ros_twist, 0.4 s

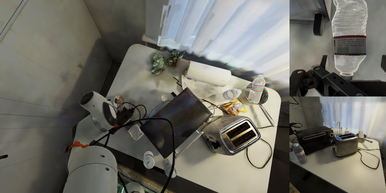R 370 243 86, -10 -41 -91, -94 34 -5, 88. Camera 415 122 898, 19 10 -98, 43 -90 -1

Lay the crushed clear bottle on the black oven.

twist: {linear: {x: -0.009, y: -0.029, z: -0.068}, angular: {x: 0.00, y: 0.00, z: -0.01}}
gripper: {position: 0.088}
